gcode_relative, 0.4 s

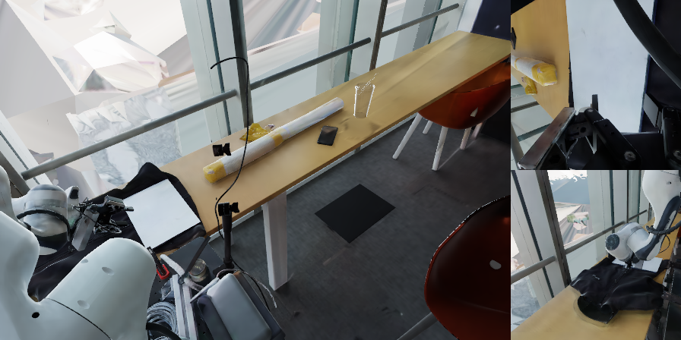R 569 -104 67, 2 -77 -63, -2 63 -77, 58. Camera -299 -121 863, 65 -39 -66, -57 -82 -7

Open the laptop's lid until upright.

G91 G1 X0.1 Y-5.4 Z-12.1 A0.0 B0.0 C0.0 S57.3
